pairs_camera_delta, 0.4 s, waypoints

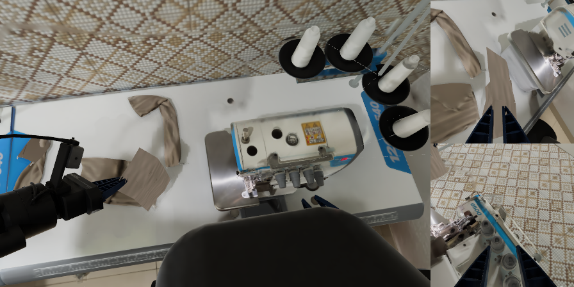R 223 134 653, -66 -74 -14, 56 -37 -74, 31. L -216 86 643, 62 -23 75, 78 22 -58, 9. Camera 846, 0 -33 -94

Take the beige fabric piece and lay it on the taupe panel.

R: position x=+0 y=+0 z=+0 grip=+1 | L: position x=-118 y=+31 z=+105 rotation rx=+1.4 ry=-3.2 rz=-16.5 grip=-9
